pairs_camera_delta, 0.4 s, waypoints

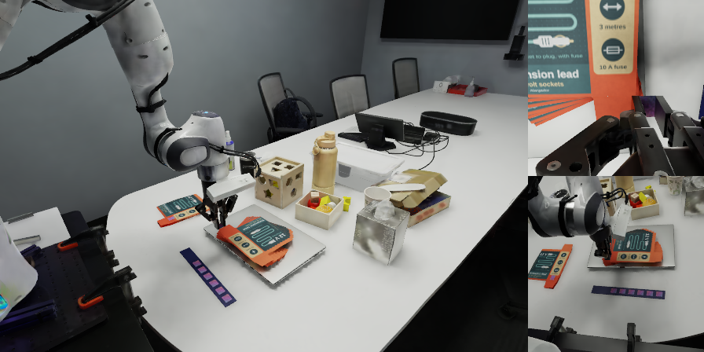R -136 146 946, 4 88 47, -79 31 -52, 18. Camera 629, -2 -90 -44

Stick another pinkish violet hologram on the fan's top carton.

position x=+30 y=+6 z=+17 rotation rx=-1.4 ry=-0.6 rz=-0.4 grip=-18
